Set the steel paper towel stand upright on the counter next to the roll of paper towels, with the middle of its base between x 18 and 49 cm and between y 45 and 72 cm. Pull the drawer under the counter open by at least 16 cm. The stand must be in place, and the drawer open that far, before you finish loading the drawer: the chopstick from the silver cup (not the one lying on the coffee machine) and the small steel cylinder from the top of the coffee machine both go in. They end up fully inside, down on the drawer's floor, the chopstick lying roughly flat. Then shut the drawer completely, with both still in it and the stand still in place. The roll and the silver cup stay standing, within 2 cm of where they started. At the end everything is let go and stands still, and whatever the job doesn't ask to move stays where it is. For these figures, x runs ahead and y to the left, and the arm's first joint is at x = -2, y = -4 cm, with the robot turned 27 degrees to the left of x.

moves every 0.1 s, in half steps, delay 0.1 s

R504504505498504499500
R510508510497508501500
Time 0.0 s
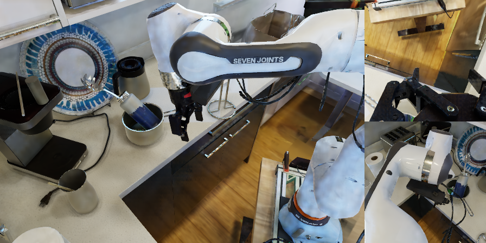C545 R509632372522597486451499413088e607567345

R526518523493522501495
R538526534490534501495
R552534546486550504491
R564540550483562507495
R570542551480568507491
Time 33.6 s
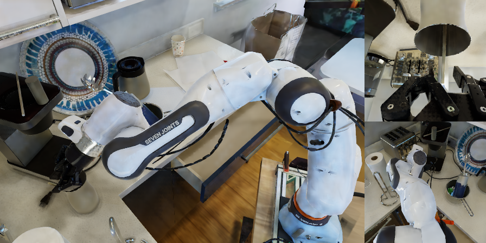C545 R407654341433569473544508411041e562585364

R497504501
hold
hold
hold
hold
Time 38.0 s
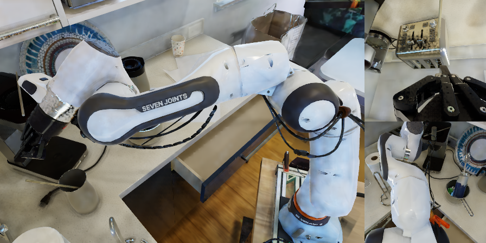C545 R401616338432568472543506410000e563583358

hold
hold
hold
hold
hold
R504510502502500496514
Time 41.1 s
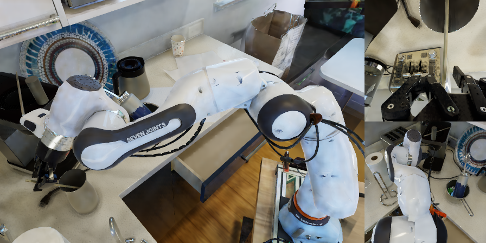C545 R399646339445580477545505411041e553591359

R505500498
R505500498
R504500500
R504500500
R504500502
R504500502
R504500502
R504500502
R504500502
R504500502
R504500502
R504500502500500500460
R504500502500500500460
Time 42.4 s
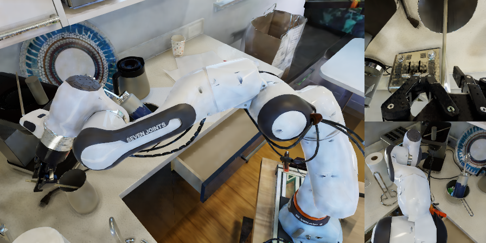C545 R399647338445581477545505411039e553591359

R504500500500498500463
R504500500500498500473
R504500500500498500482
R503500499502498501491
R503500499502498501495
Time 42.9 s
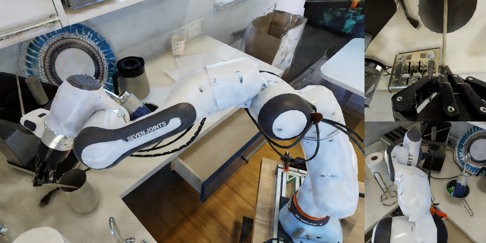C545 R399646339446581477545504411006e553591359

R500500500502498501495
R500500500502500501495
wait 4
R495488502
R491476500
R484442496
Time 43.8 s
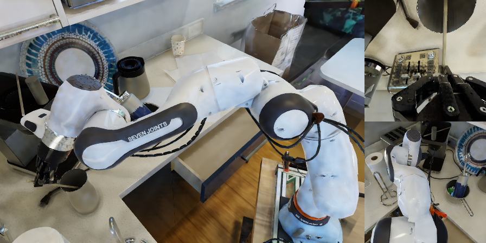C545 R400646338446581477545505411006e554591359

R478412490
R471386487
R466372484
R463376485
R460386485495504497495
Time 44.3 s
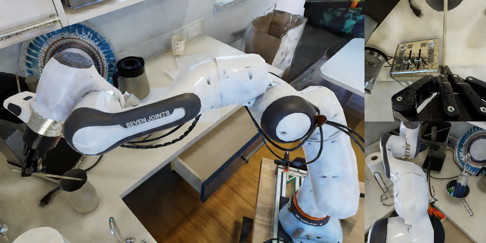C545 R399628337445581478547508412006e553591357

R477422497496504495495
R493454510496504495495
R531494530500504491495
R568520546503502486495
R615538560508500481495
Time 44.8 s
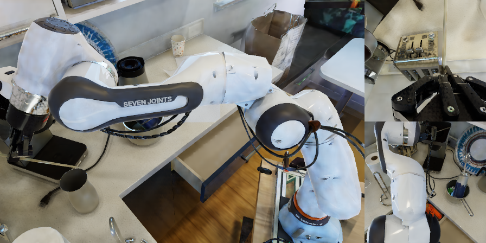C545 R400615338447582479547508412006e552592355

R654544565510496478495
R678546566511494476495
R690550566512494477495
R693554563512494477495
R694556561512496477495
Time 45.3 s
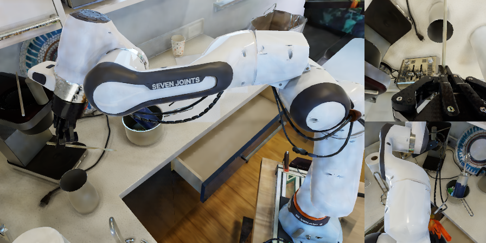C545 R423621352458590484551509414006e570579356

R690556564514496478495
R687552566513496480495
R680552567512494482495
R675552567510494481495
R668554568509494482495
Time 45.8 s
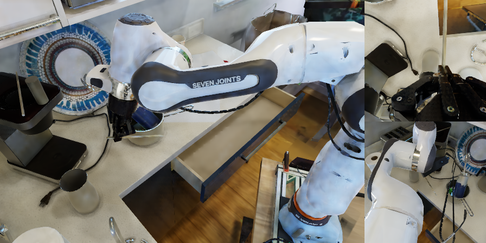C545 R456632367473596494555510417006e592569347

R662556567509494482495
R652562568509494484495
R646564570511492483495
R639570575511492483495
R636572580514492483495
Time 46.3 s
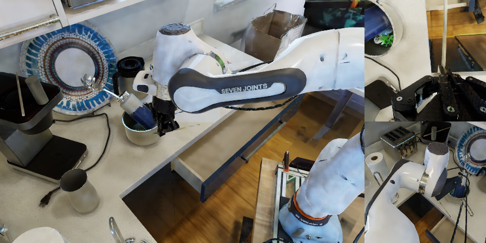C545 R486645382487599500559508419006e606567339

R629576585516492483495
R620578589517492484495
R612580592517492486495
R608582594518490487495
R605582595518490487495
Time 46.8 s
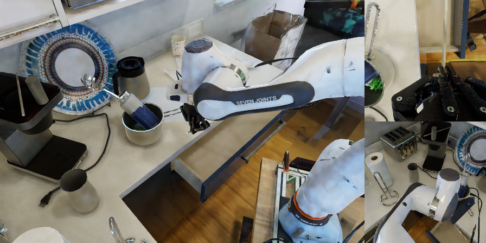C545 R513662399501600508562506422006e613568335

R605580597518490487495
R603582596517490486495
R602582598517490486495
R585590587516492488495
R568598577512492491495
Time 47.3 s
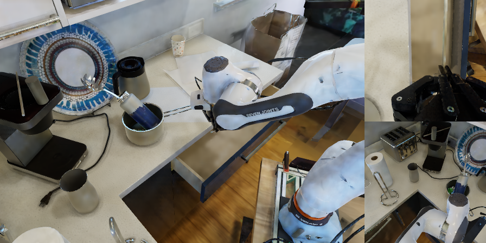C545 R537679417513597519566505425006e614568336

R539606558510494494495
R517612545506494497495
R496616532
R482620525
R473624520
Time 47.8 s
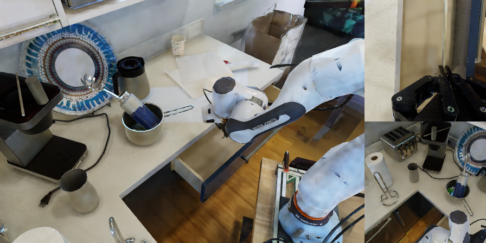C545 R549699424518595524571505429006e607567343

R469628515502504505495
R467630514499506506495
R466632513499506506495
R465630515499506506495
R462630520499506506495
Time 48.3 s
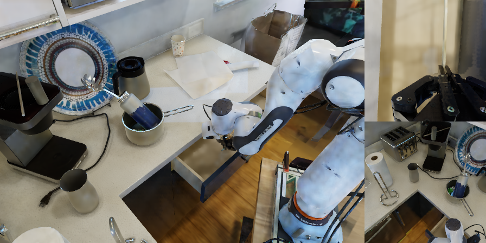C545 R550720424519595525571505430006e595570361

R463612523499506506495
R466596520499506506495
R472584505497506505495
R470564504498504504495
R471544507500504504495
